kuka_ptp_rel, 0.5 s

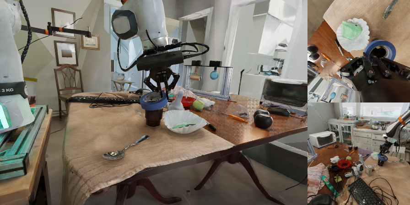R joints -1 7 -16 -141 46 161 -118, 512 -157 122, 35 12 -93, -81 53 -24, 16. Camera 197 -658 236, 46 86 -23, 89 -46 6

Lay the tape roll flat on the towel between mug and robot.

PTP_REL {A1 -0.81, A2 -8.71, A3 4.83, A4 -8.22, A5 -34.52, A6 -7.98, A7 41.83}
GRIP(0.3)
